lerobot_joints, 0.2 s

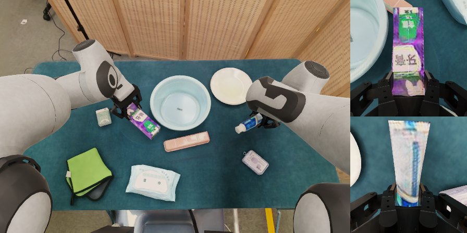R joints -3 20 -8 -125 14 139 -8, 530 -341 92, -6 12 -99, -86 -51 -1, 35. L joints -6 23 2 -118 -22 127 95, 536 159 105, -21 -27 -94, -78 62 0, 46. Camera 226 -29 856, 37 2 -93, 5 -100 0
{"right_j1.pos": -3.5, "right_j2.pos": 20.3, "right_j3.pos": -8.1, "right_j4.pos": -125.0, "right_j5.pos": 13.9, "right_j6.pos": 139.1, "right_j7.pos": -7.8, "right_grip.pos": 41, "left_j1.pos": -6.3, "left_j2.pos": 22.6, "left_j3.pos": 2.2, "left_j4.pos": -117.7, "left_j5.pos": -21.8, "left_j6.pos": 126.7, "left_j7.pos": 94.8, "left_grip.pos": 54}

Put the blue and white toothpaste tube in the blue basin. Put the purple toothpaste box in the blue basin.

{"right_j1.pos": -2.4, "right_j2.pos": 16.0, "right_j3.pos": -8.6, "right_j4.pos": -124.9, "right_j5.pos": 11.7, "right_j6.pos": 134.9, "right_j7.pos": -5.1, "right_grip.pos": 0, "left_j1.pos": -6.3, "left_j2.pos": 18.6, "left_j3.pos": 2.6, "left_j4.pos": -117.4, "left_j5.pos": -20.4, "left_j6.pos": 122.5, "left_j7.pos": 92.9, "left_grip.pos": 8}
